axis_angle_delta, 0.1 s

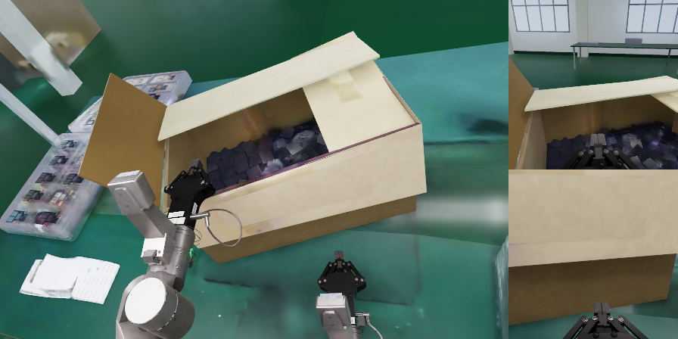R 431 -96 96, 99 16 0, 16 -99 0, 0. L 474 136 349, 99 14 -1, 14 -99 3, 0. Camera 147 -209 759, 56 40 -73, 24 -92 -32

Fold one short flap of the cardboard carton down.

right position: 0.0 0.0 0.0; rotation: 0.77 0.33 -0.55 0.1
left position: 3.1 -1.2 0.9; rotation: 0.16 0.98 -0.10 5.2; gripper: 0.0
